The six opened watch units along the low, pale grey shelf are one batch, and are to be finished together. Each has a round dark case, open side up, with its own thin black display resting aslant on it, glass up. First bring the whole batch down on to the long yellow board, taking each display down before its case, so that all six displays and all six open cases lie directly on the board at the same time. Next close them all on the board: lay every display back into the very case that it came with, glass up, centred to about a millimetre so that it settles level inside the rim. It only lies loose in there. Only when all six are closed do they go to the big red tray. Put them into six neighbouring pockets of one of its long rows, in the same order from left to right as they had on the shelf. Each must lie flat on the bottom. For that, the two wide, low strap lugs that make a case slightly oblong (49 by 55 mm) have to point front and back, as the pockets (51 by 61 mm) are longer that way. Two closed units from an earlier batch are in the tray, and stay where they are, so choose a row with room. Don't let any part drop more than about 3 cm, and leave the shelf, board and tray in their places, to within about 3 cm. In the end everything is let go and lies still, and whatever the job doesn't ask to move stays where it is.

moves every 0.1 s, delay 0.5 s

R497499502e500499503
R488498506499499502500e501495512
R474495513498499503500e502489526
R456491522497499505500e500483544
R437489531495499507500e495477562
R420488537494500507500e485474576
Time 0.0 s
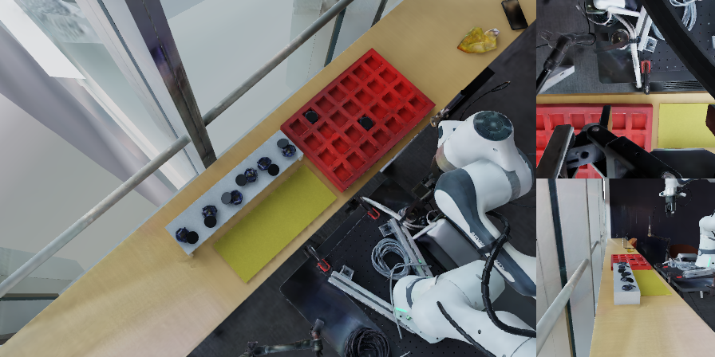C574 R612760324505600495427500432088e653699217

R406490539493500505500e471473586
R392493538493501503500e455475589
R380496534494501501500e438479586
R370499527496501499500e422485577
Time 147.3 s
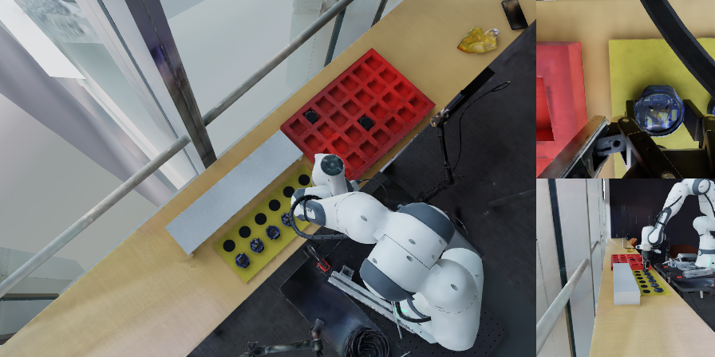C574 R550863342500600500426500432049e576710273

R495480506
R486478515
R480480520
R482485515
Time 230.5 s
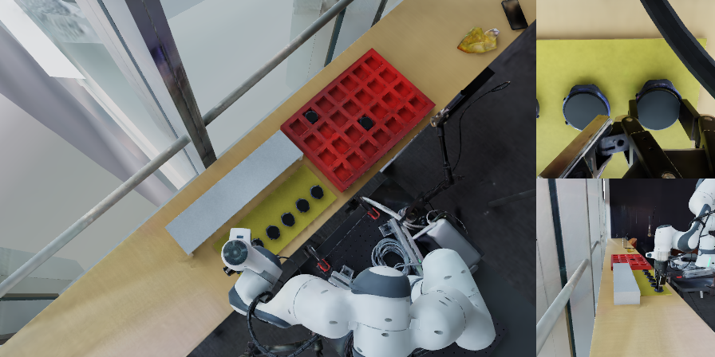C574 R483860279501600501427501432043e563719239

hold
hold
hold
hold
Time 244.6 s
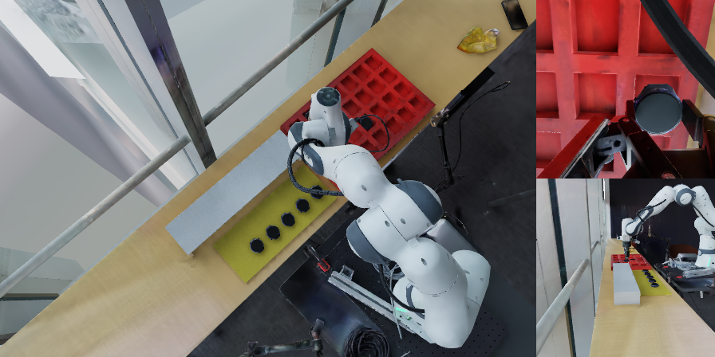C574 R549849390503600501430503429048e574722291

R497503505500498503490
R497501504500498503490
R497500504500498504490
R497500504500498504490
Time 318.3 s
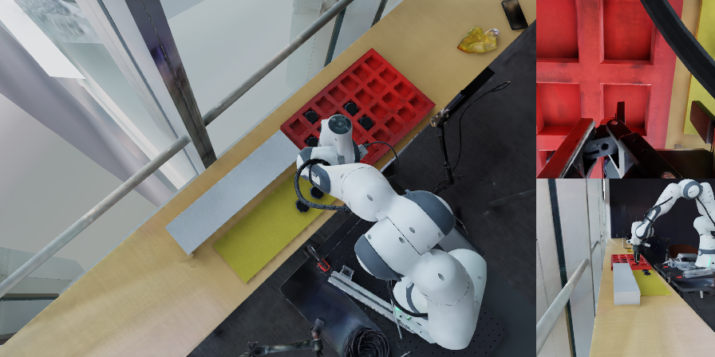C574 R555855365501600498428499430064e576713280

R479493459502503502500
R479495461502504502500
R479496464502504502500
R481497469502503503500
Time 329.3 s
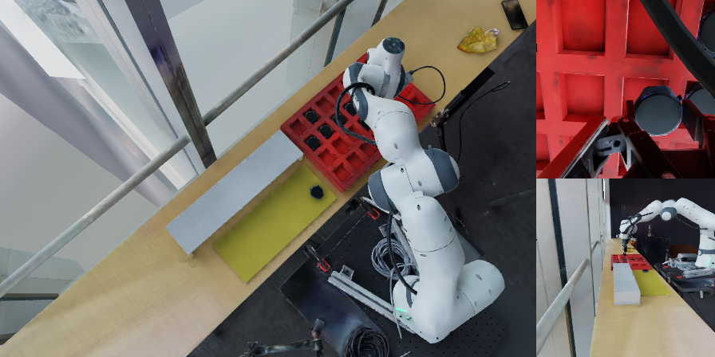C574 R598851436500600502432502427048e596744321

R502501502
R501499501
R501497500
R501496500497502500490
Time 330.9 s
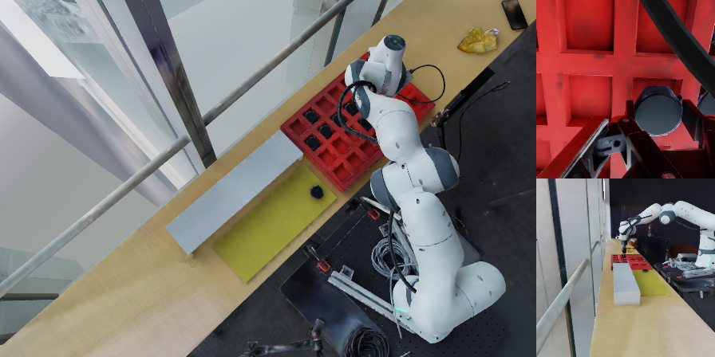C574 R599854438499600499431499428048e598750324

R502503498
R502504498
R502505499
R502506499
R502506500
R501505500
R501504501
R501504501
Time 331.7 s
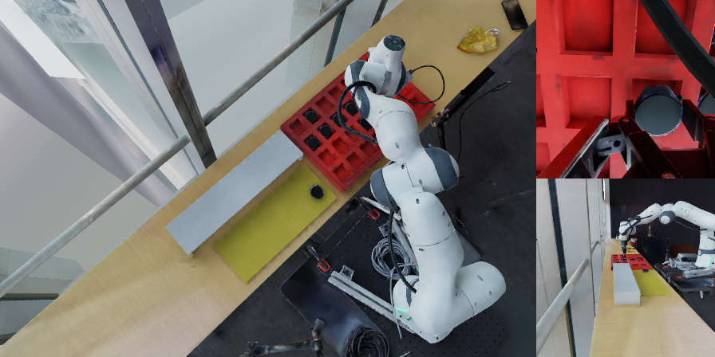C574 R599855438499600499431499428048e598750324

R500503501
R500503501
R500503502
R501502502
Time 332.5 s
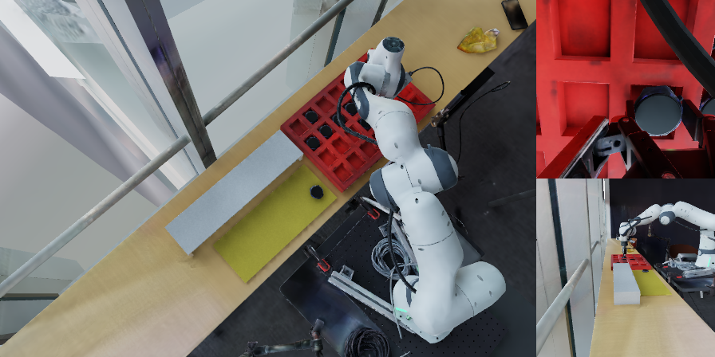C574 R600857437500600498431498428048e598751324

hold
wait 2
R500500499500499500514
R499499499500499500509
R499499499500499500509
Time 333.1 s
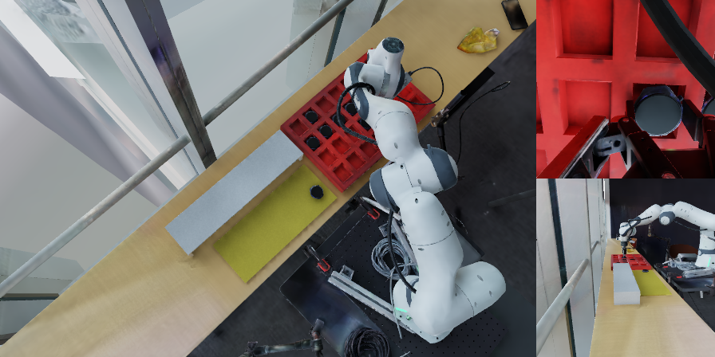C574 R600857438500600499431500428048e598751324

hold
hold
hold
hold
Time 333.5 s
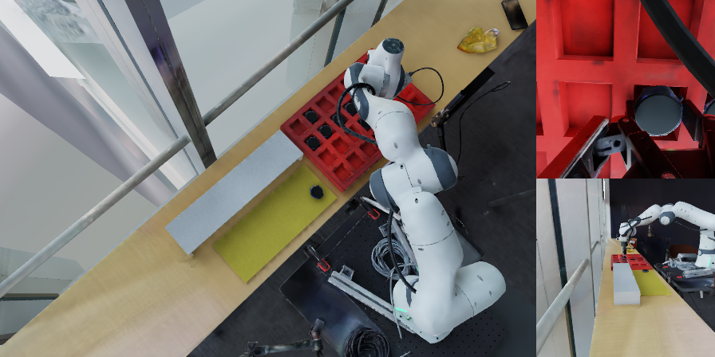C574 R600858438500600500431500428054e598751324

hold
hold
hold
hold
R501496499
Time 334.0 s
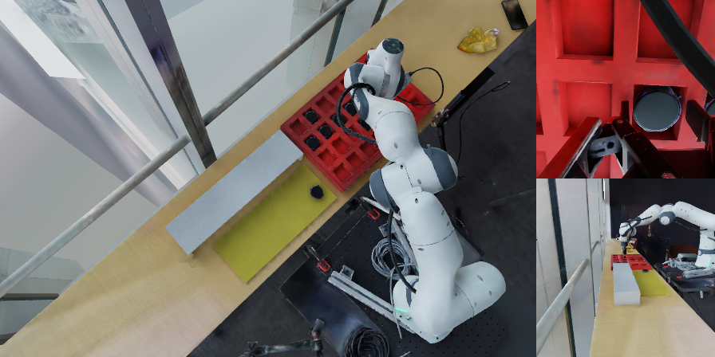C574 R600858438500600500431500428057e598751324

R501494499
R501493499500500500467
R501493499500500500467
R500496500500500500470
R499499502500500499480
R499503501500500499489
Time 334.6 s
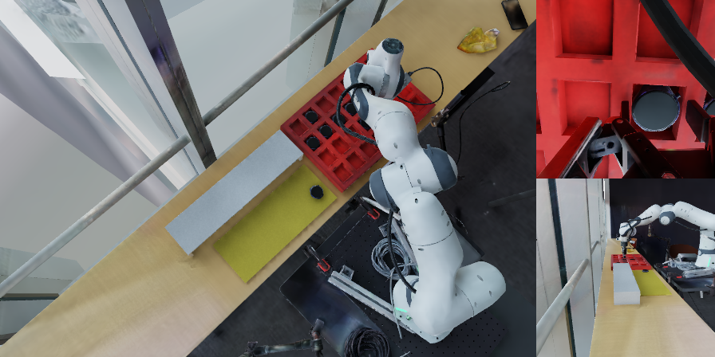C574 R600857438500600500431500427057e598751324

R499506501
R500507501
R501508502
R501507502
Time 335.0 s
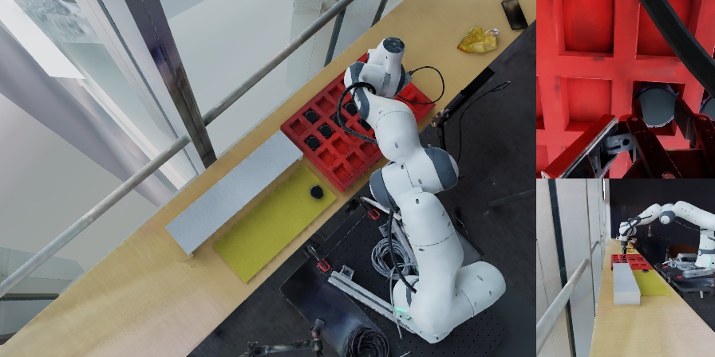C574 R599856438500600500431500427027e598750324

R501507503
R501507503
R501506504
R501506504
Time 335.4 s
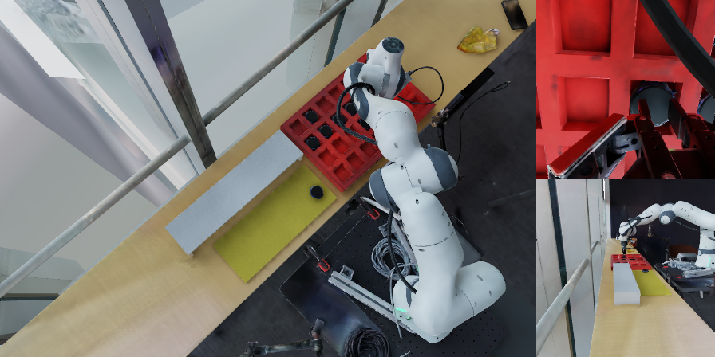C574 R599856437500600500432499427024e598750324

R502506504
R501505504
R501504504
R500502504
R500502504
R500502504
R501502502
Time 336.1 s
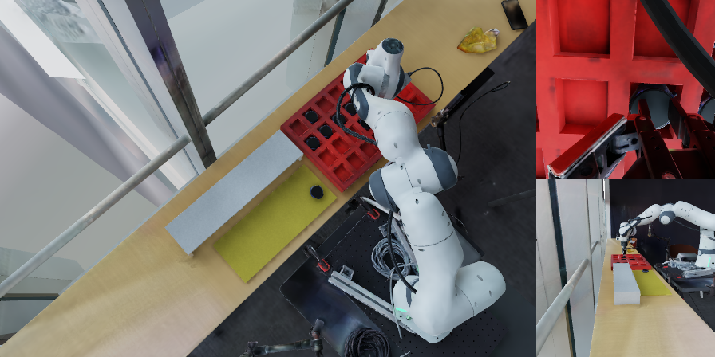C574 R599858437500600500431500427024e598751324

R501502501
R501502501
R501502501
R501502500
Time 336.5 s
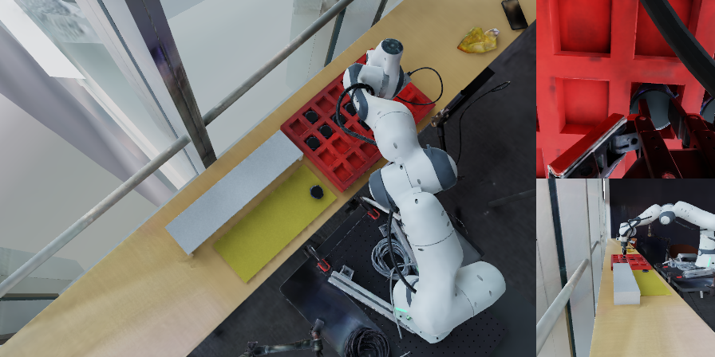C574 R599858438500600500432500427024e598751324

R502502500
R502502500
R502502500
R502502500
R502502500
R502502500
R502498500
R502494500
R502490500
R502486499
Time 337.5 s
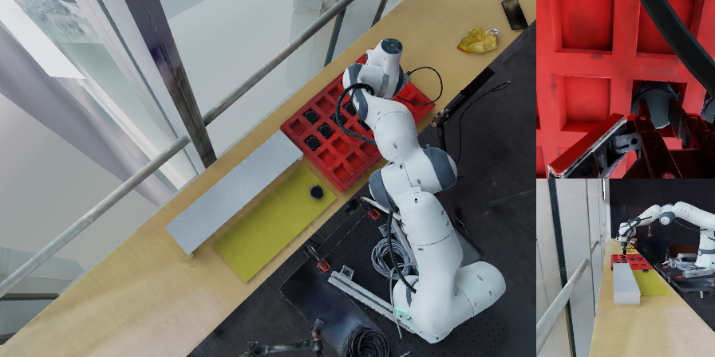C574 R599858438500600500432500427024e598752324

R498481490499502500540
R493477480499502500540
R487478465499502500537
R481479452499502501528
R478482442499503502520
R478485435499504502511
R479487432499504503500
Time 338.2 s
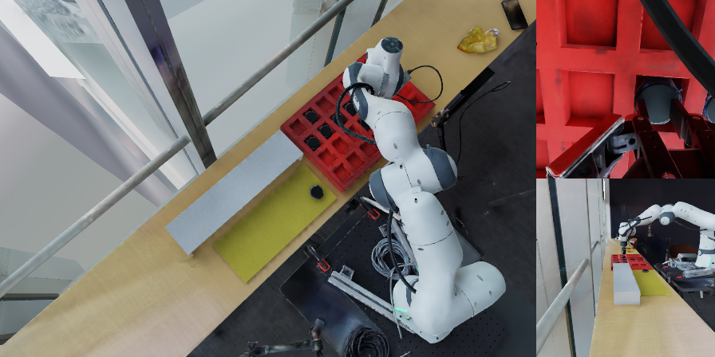C574 R598856439500600501432501427036e597750323

R480488431499504504500
R480488430499504504500
R481488431500505505500
R481487430500505505500
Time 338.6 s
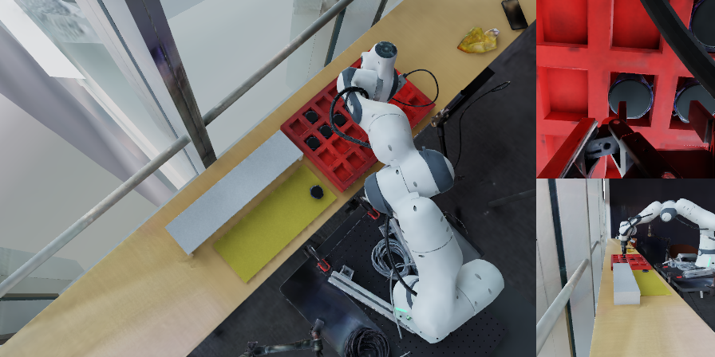C574 R592854431501600503432503427065e591743318

R480488430500505505500
R481488430499504505500
R480488430499504505500
R481488431500504505500
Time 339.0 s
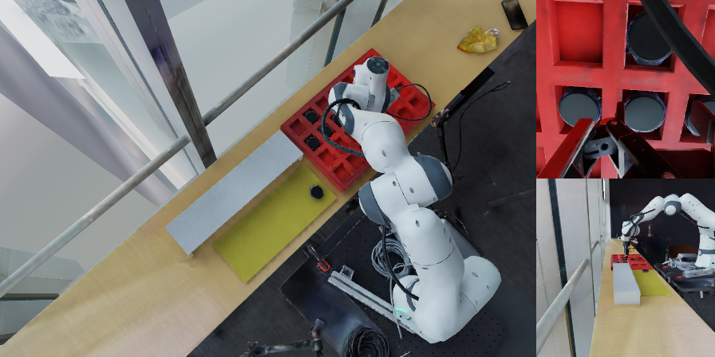C574 R585854418501600504431503428065e586733310

R481489431500504505500
R481489431500504505500
R482490430499504504500
R482490431499504504500
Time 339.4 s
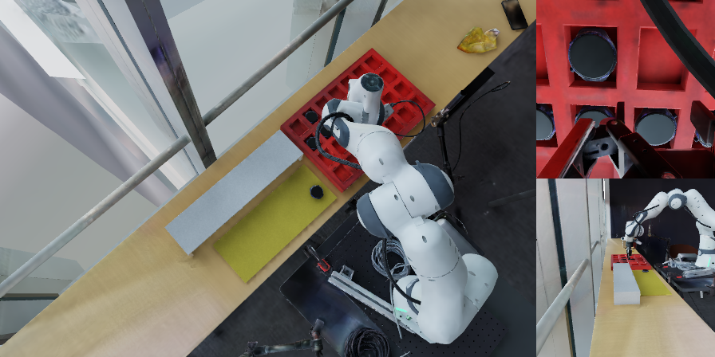C574 R578854405499600505429503429065e582725302

R482490431499504505500
R482490432500504505500
R483490432500504505500
R483490432500503505500
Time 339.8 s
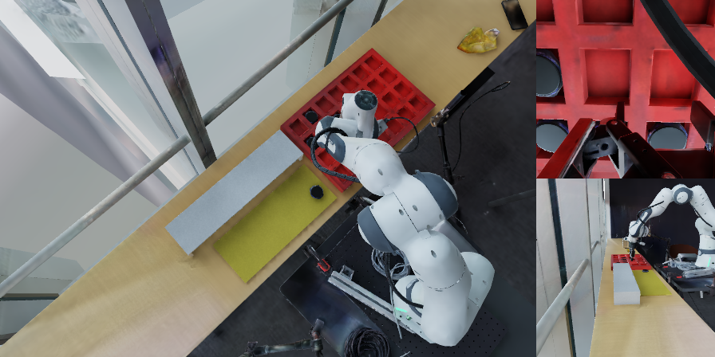C574 R571853392498600507428503431065e581718294

R483491431499503505500
R483491432499503505500
R483493432499503505500
R483494432499503505500
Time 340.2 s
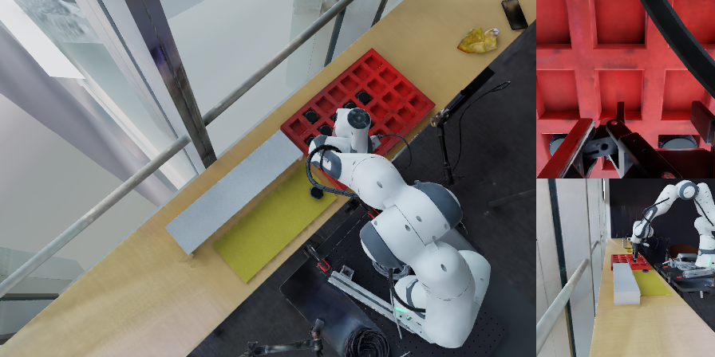C574 R565853379497600509426504433065e580712286

R485496433499503504500
R492495446498503504500
R495499451498502503500
R497503457498502503500
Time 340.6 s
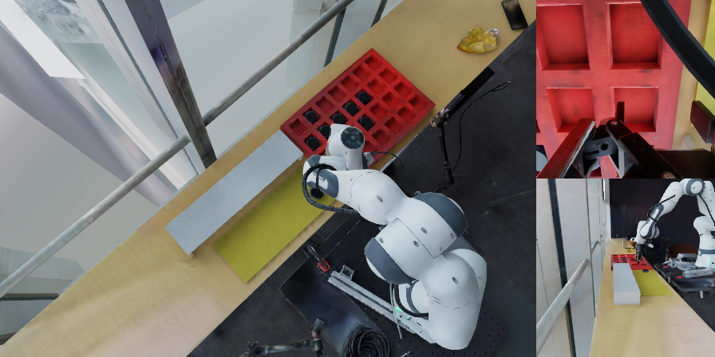C574 R558852366495599511425504434065e581708278

R498505460498502503500
R499505463498502503500
R502506470498501502500
R505506476
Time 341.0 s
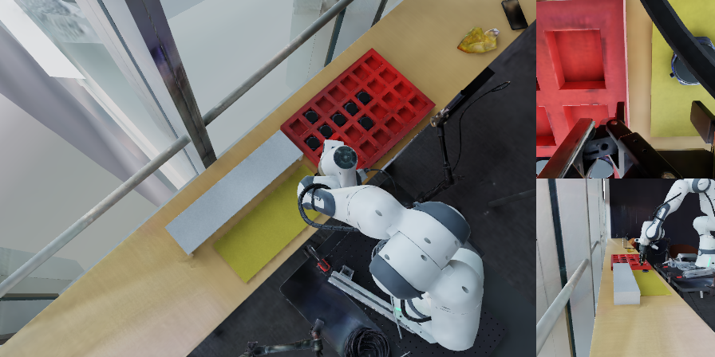C574 R552853354494599513424503435065e581706273

R507507481
R509509484
R510510485
R509510486
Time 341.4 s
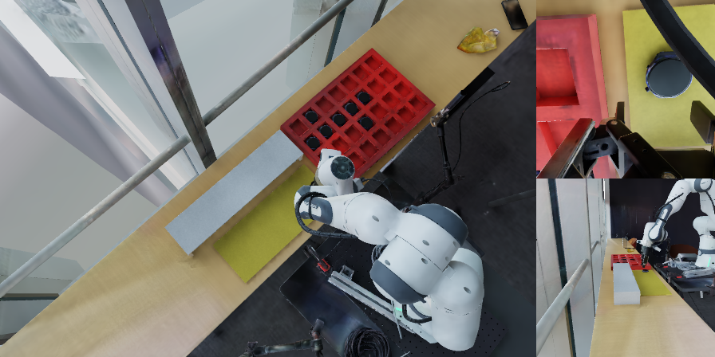C574 R549856347492599513423502437065e580706272

R508509487
R506506489
R505503490
R505500491
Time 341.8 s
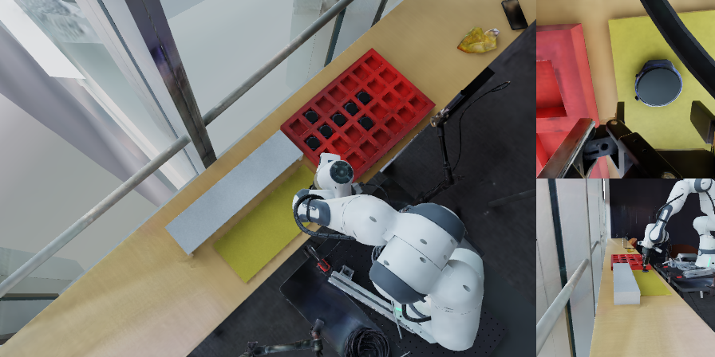C574 R549858346492599512422501438065e579706273

R505499490
R506499490
R506499490
R506498492
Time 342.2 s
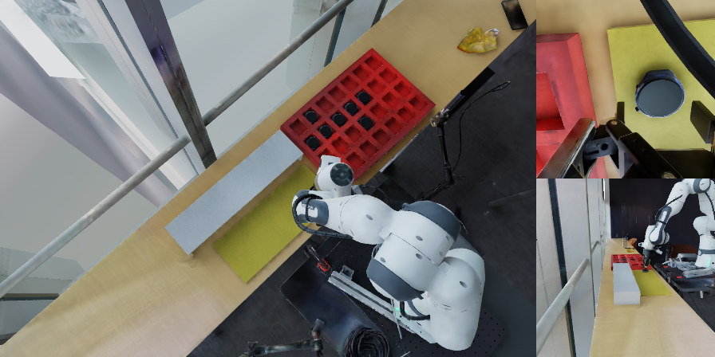C574 R549861345492599512422501438065e579708274

R504497493
R502495495
R500495497
R499495498
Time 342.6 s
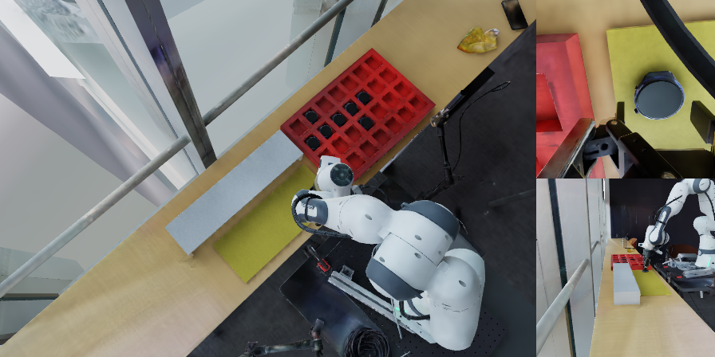C574 R550861344492599512422501437065e578708274

R499497499
hold
hold
hold
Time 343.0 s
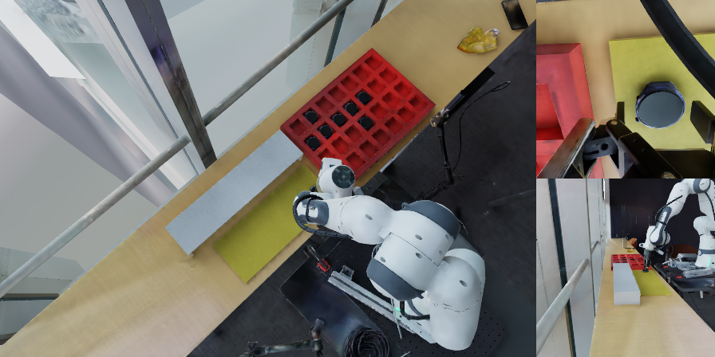C574 R551861343492599511423501437065e579707274

hold
hold
hold
hold
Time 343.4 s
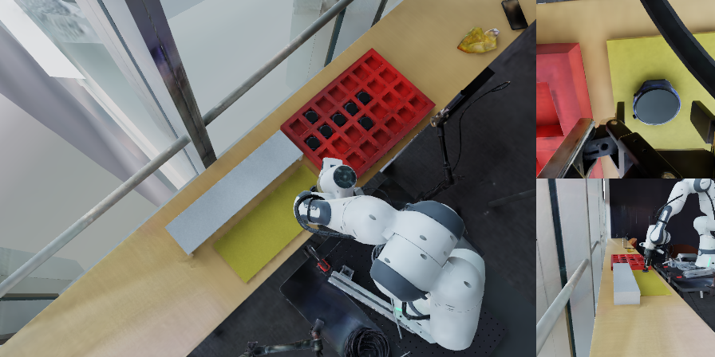C574 R551860342491599511423500437065e580706274

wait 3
R499503501500496500500
R498505502500492500500
R498506502500493500500
R498506504500496500500
R497505505
R497505504
R497505504
R497505504
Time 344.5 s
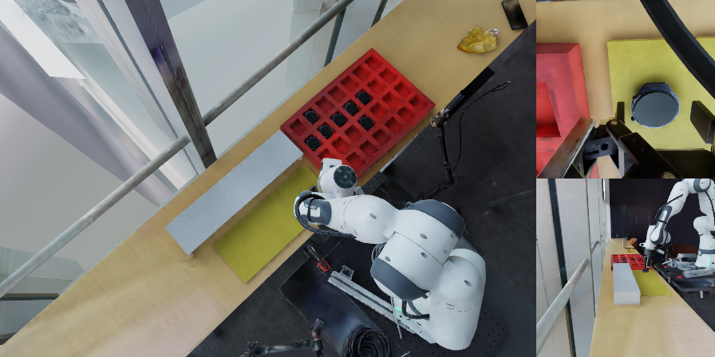C574 R551861341491599510426500432065e580706274

R497504504
R497504505
R498503504
R499503503
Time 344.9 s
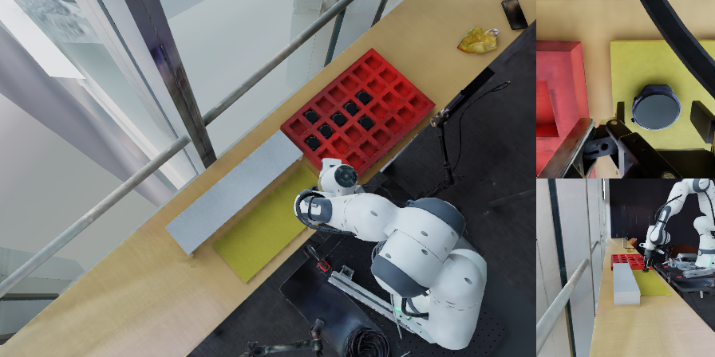C574 R551861341490599509427499431065e581707275

R499502502501500500460
R500500501500500500460
R500499500500500500460
R500499500500500500460
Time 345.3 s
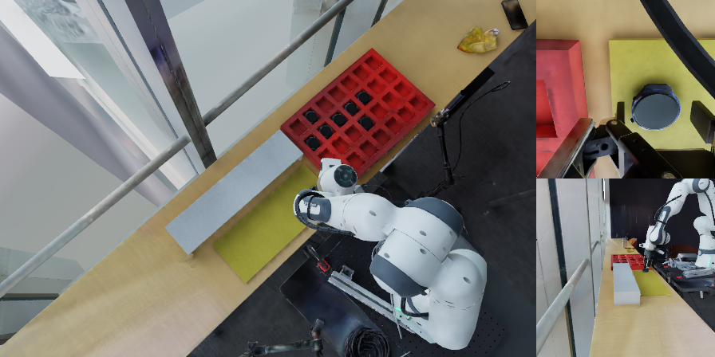C574 R550862342490599510427500431065e580707276

R501499500500500500460
R501499500500500500460
R501499500500500500460
hold
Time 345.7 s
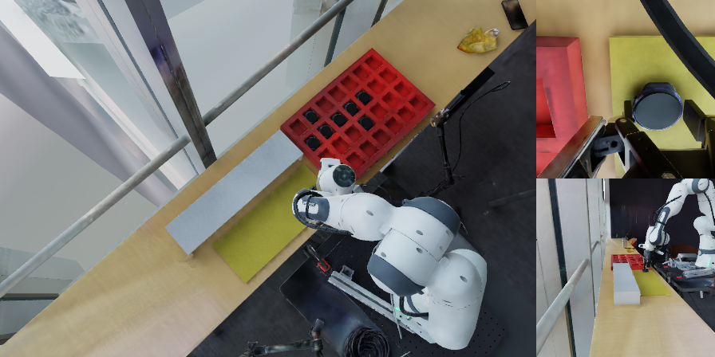C574 R550863343490599510427500431048e579708276

hold
hold
hold
R500493499
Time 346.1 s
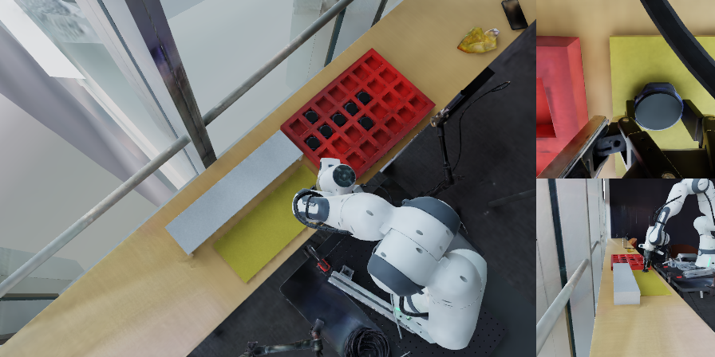C574 R550863343491599510427500431048e579708276

R500487499
R501473501
R501460500
R507458505
R513460509497502501490
R520472517497502501490
R524481523497502501490
R525490528497501501490
R524495532497499500490
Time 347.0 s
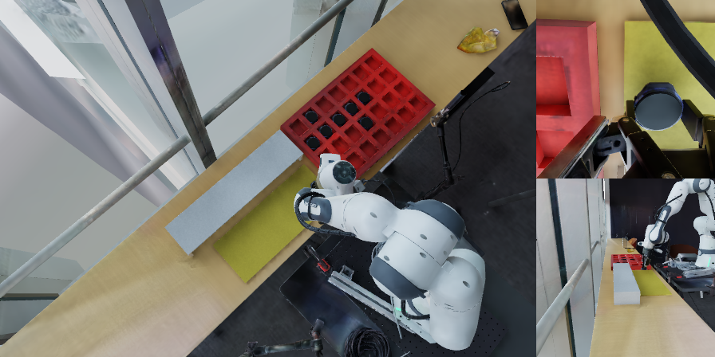C574 R550856347492599513429503430048e582705274

R522497536497499500490
R522499539497498500490
R522501541498498499490
R522503541498498499490
